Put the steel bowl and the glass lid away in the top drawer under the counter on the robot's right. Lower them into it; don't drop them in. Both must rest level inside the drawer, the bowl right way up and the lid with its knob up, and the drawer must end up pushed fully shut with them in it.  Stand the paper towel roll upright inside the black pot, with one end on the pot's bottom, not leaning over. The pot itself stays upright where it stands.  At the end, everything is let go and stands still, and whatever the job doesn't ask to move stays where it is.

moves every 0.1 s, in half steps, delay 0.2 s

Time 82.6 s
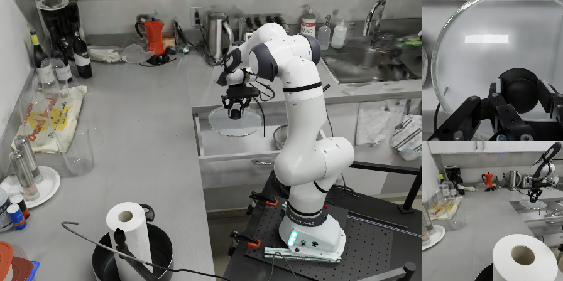C540 R524781624499600499401499487046e553653527

R496606524
R497604522
R495604521
R495604521
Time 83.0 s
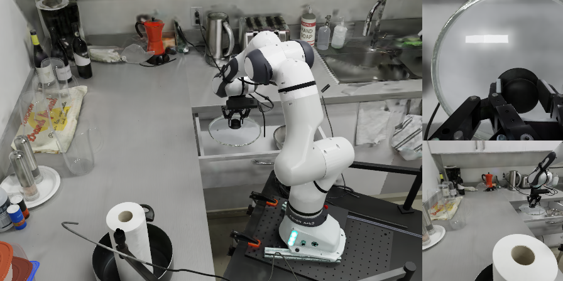C540 R524795624500600498401500488046e550661533

R495606521
R497604522
R497598520
R499580521
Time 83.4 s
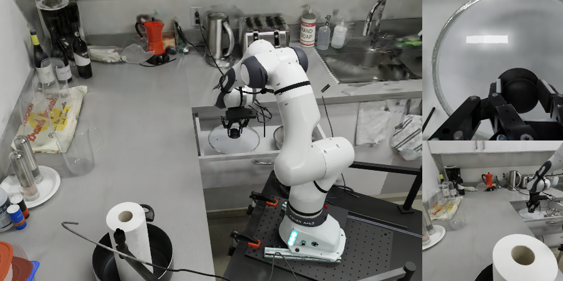C540 R524811624500600498401500488046e547670538

R499568521
R497556520
R497550520
R496544518
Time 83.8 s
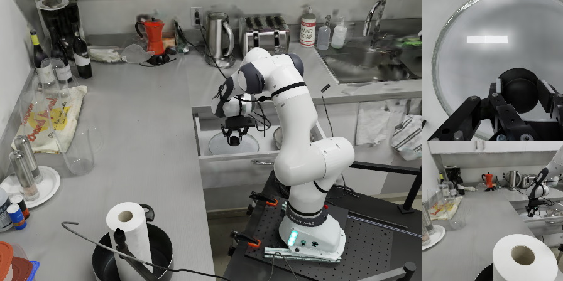C540 R524822625500600498401500488046e546678542

R499536516
R499534515
R499532515
R499532515
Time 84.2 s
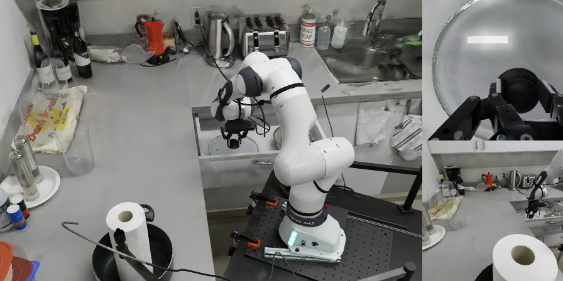C540 R524826625500600498401500488046e545682544

R500532513
R500532513
R500526513
R498522512
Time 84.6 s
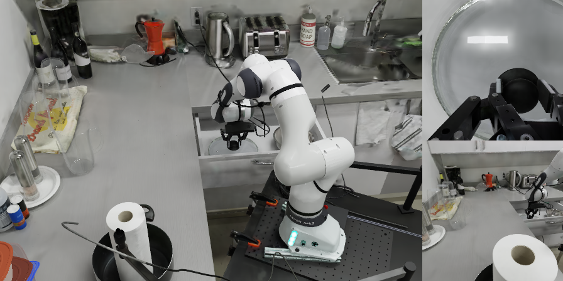C540 R524829625500600498401500488046e545684544

R498516512
R498514512
R500514511
R500514511
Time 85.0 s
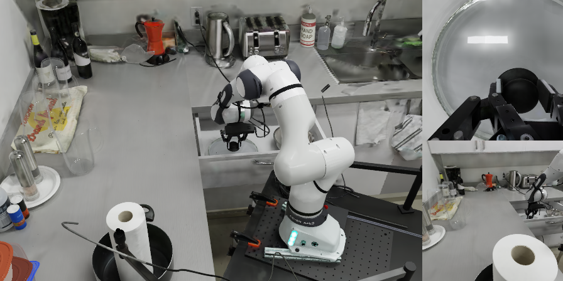C540 R523830626500600498401500488046e545685545

R501514509
R500510506
R501506504
hold
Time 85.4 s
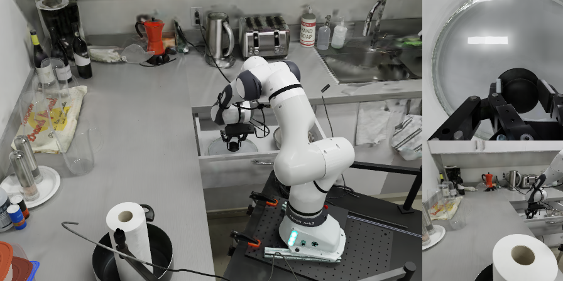C540 R523832627500600499401500488046e545686545

hold
hold
hold
R501498496
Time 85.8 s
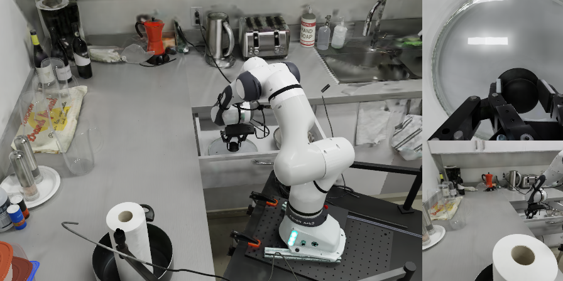C540 R523832627500600500401500488046e545687545

R501498496500500500518
R501498496500500500518
R501498496500500500518
R502498494498500499511
R503502492
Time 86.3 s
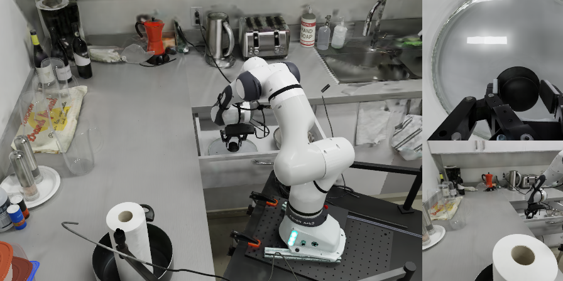C540 R523832628500600500401500488053e545687545

R503504491
R503504491
R503504491
R503504491
R503504491
R503502492
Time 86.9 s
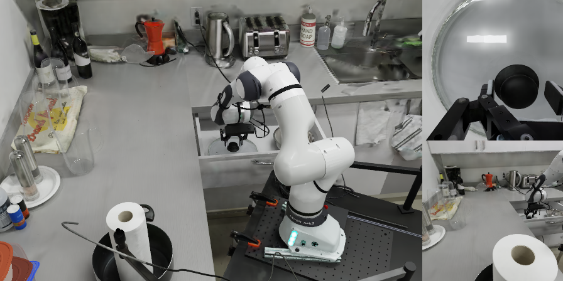C540 R523832628500600501401500488064e545687545

R501502496
R501474498
R500448500
R499408496502498501493
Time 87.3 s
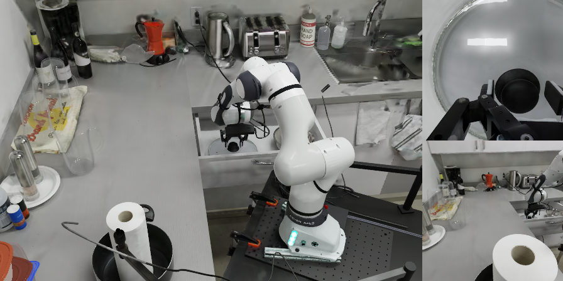C540 R523832627500600500401500488064e545687545

R501376490503498499493
R505360468504500499482
R508354448505500498487
R509372420507500498477
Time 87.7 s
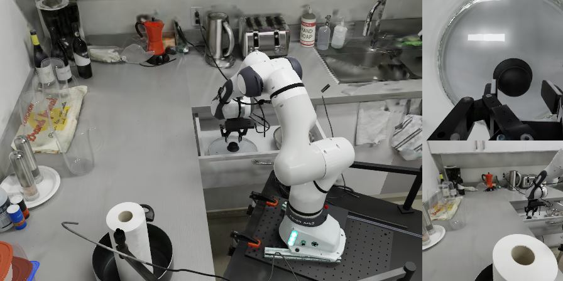C540 R523822628499600501401499488055e546680543

R512392400507500498487
R512418392507502498476
R513436395511502500486
R515450397513504500476
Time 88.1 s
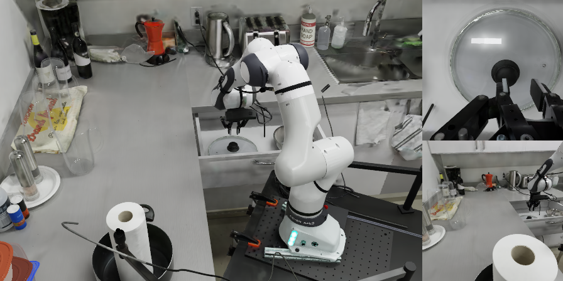C540 R522805620499600502401499486031e547664534

R513460401513504500485
R512464400513506500485
R509464401513506500493
R508464403513506500495
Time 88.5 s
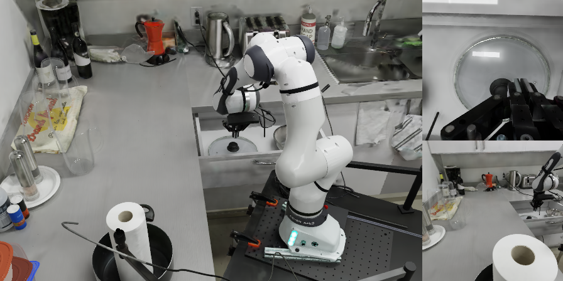C540 R524799606498600505401499485005e549653524

R508466405515504501500
R508472405515504501500
R508478405515504501500
R507494407513504500500
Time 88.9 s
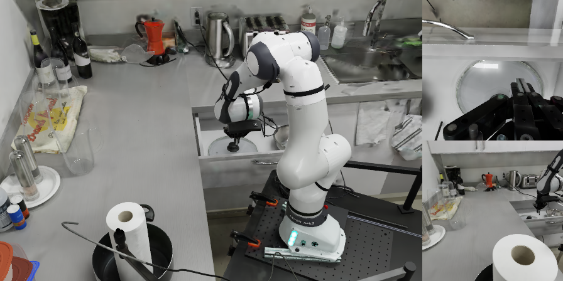C540 R524796591498600508401499486000e550646515

R506506411513502500500
R503530431512502502500
R503550450510502501500
R499568478510502501500
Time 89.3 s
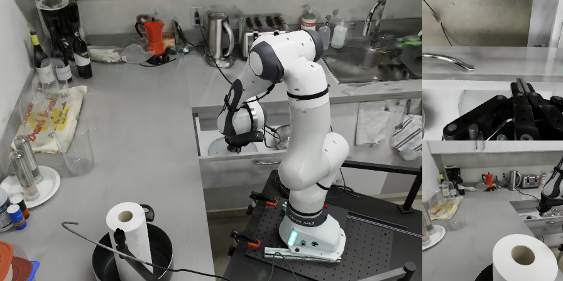C540 R525797579499599511401500487000e550642509

R496584499510504501500
R495594515512506502500
R494598523512506502500
R489588538511506504500
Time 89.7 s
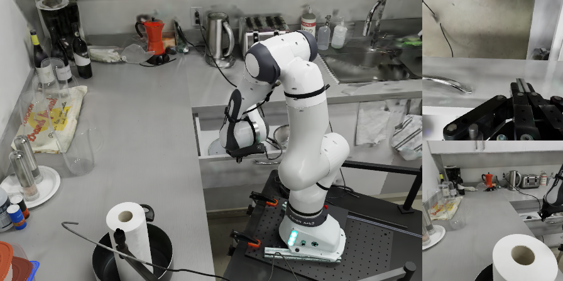C540 R526805571499599514401501485000e547646513

R483578549511504504500
R480556559513504505500
R478540562513504505500
R477524566513504505500
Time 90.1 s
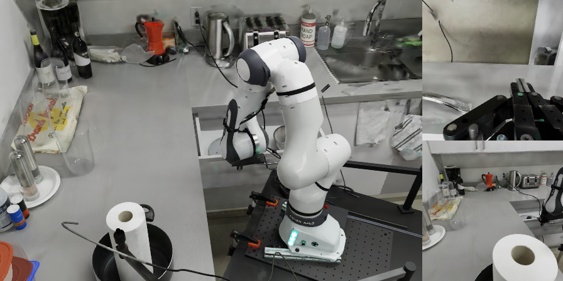C540 R527817573499599517401501486000e542654522

R478514569515504505500
R477510583517502506500
R479508596520502505500
R481510610522502503500
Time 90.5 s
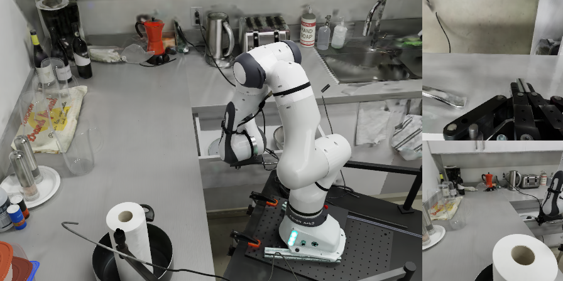C540 R526820578498598520401501487000e540659526

R477508632526502505500
R477506651530500504500
R476506659532500505500
R476506661532500505500
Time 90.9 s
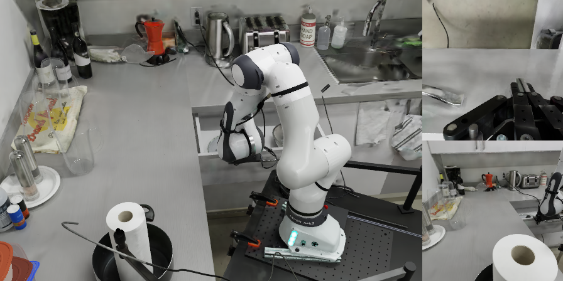C540 R524821587498597525401501488000e539663528

R476506659532498505500
R476506653530498504500
R478506649530498504500
R479506645528500504500
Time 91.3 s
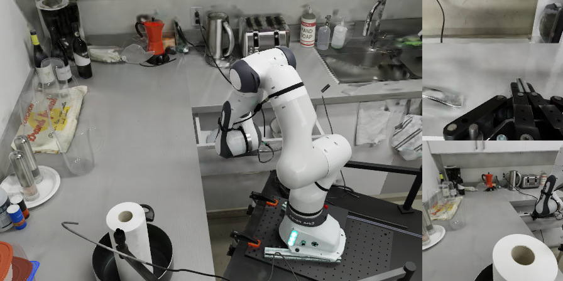C540 R522821601496594533401500488000e538668532

R478506643528500504500
R478508643528498504500
R478508643530498504500
R480508643530498504500e483590530
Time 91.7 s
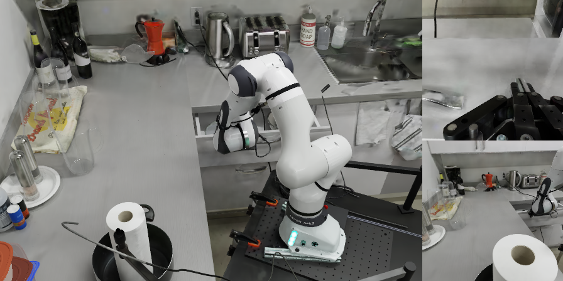C540 R520821619495591542401500488000e537675536

R480508643530498504500e483594530
R478508643530498504500
R476506642530500504500
R470506640530498504500
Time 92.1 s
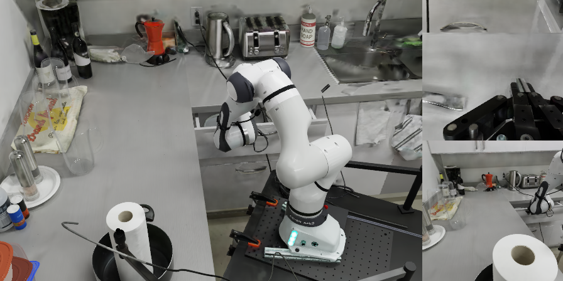C540 R519822634494586550401500488000e536683540

R467504637530498504500
R467504632530498506500
R469504620528498505500
R470504604523498506500
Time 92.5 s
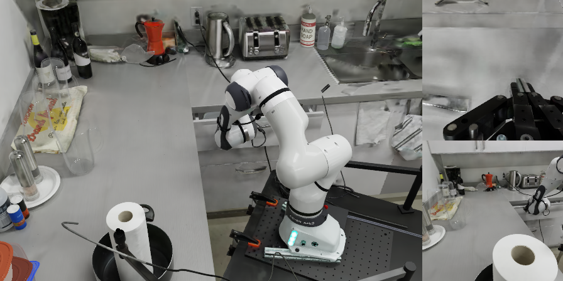C540 R518822649494581558401501488000e535693542

R473504590521498505500
R475504578517498506500
R475504565515500505500
R477504553513500505500
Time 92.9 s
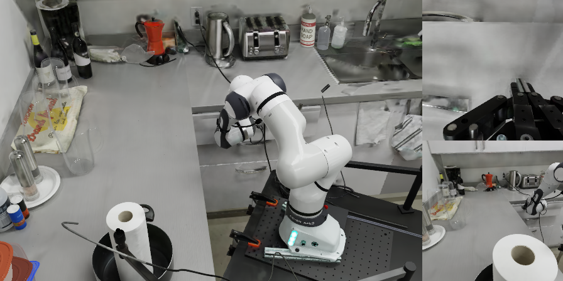C540 R517823660494577564401502488000e535701544

R479504548511500506500
R479504543507500505500
R480502538507500505500
R481502536505500504500
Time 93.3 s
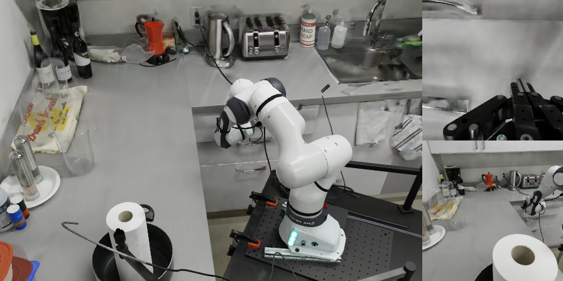C540 R516823666493574567401502488000e536707545

R481500536505500504500
R482500534505500504500
R482500532507500505500
R483500530507500505500
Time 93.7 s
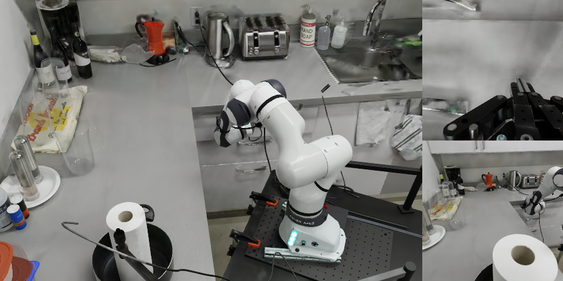C540 R515823668493574567401502488000e537709546

R483500530507500505500
R483500526505500504500
R483500524505500504500
R484500522505500504500
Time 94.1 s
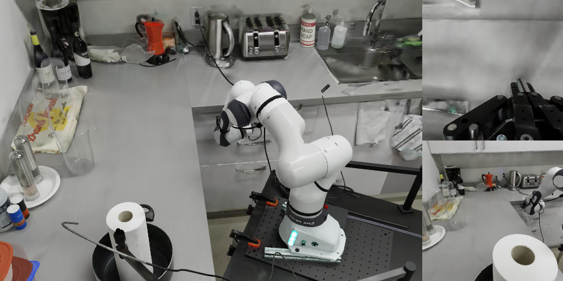C540 R515823670493574567401502488000e537710546

R485500520505500504500
R485500520505500504500
R485498518505500504500
R485496518505498504500
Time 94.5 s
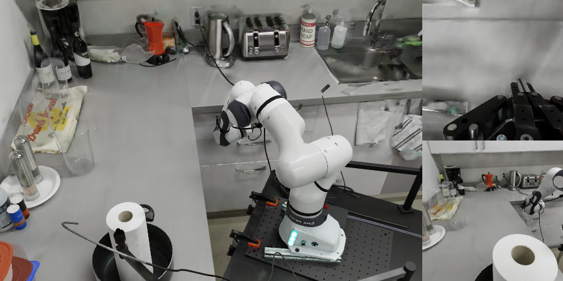C540 R515823670493574567401501488000e537711546

R488496517
R489494513
R491494507
R500500500500500500500
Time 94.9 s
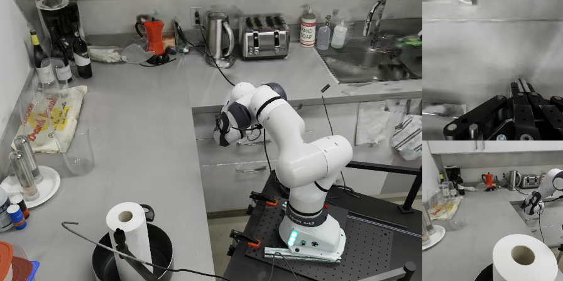C540 R514824671492573568401500488000e538713546

hold
R501500498
hold
R502492482500500500514
R504486463500500500506
R508476441500500500515
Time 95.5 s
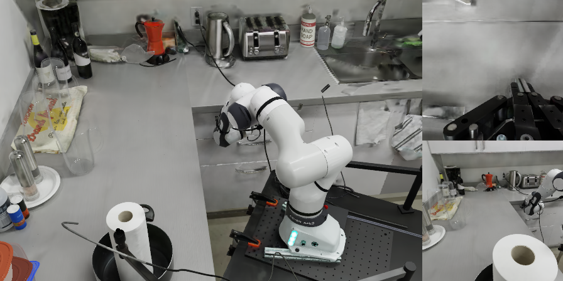C540 R514825671492573568401500488000e538713546

R511466419498500499507
R515452402492500497526
R519438390488502498517
R521418378482502496540
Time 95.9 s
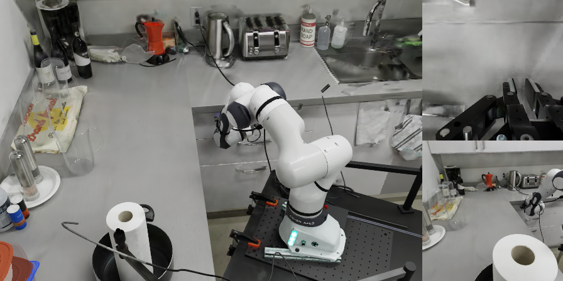C540 R514823669491572569401500487019e537710545

R523404368478500497533
R519422384480498495540
R520422376479498495539
R518426369476496496530
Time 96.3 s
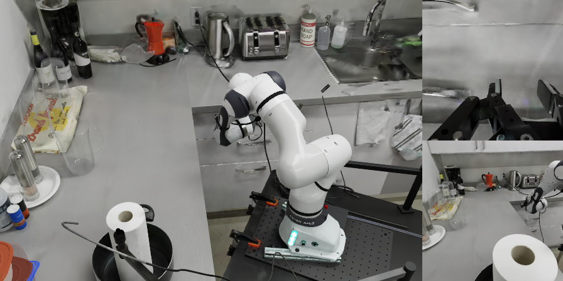C540 R515816662492574567401499489048e535699543

R514446382479496495520
R510464398480494495511
R508482416485494495500
R506494428487494495500
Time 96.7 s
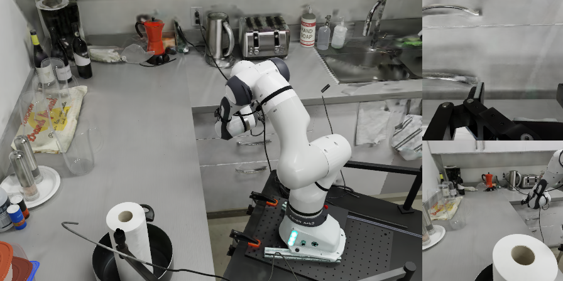C540 R517805654493577563400499490087e536683539

R505500436489494496500
R502500439489494496500
R505500444491494497500
R510502453492496497500
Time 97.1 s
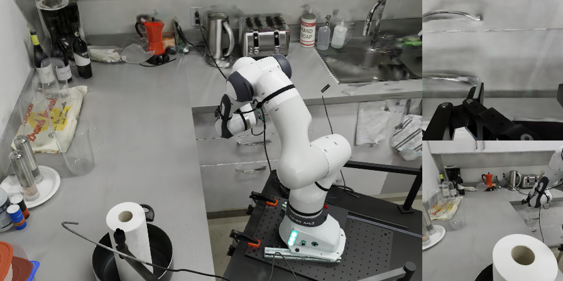C540 R517803650493579561401499489087e536679538

R518508462493500495500
R521514471495502496500
R515516482
R510512495
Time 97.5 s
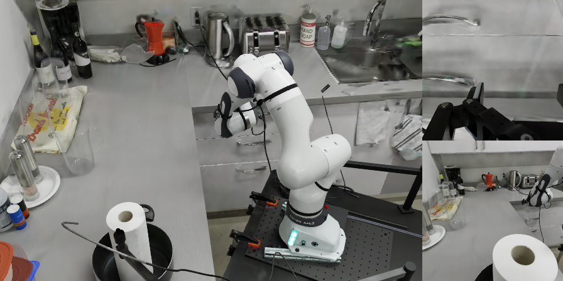C540 R516801645492580559401499487087e537675536

R505506504
R503502510
R500500511
R499502510
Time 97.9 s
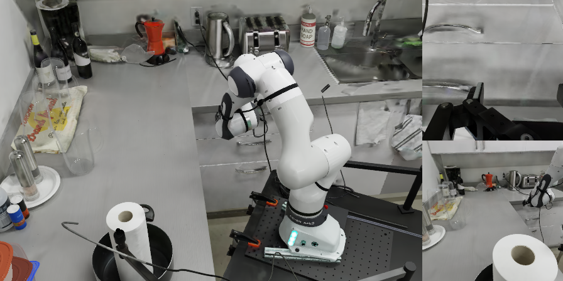C540 R518803642493581558401500487087e537674535

R497504508
R495504507
R497504508
R497504508
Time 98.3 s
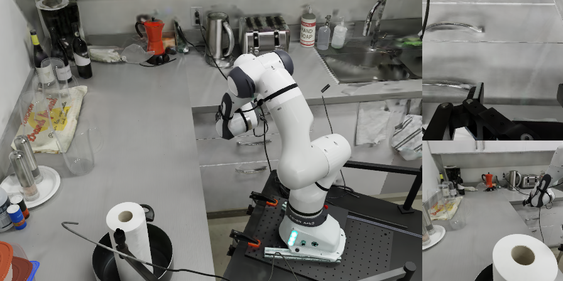C540 R518803643493581558401501487087e537674535

R497504508
R497502508
R498502506
hold
hold
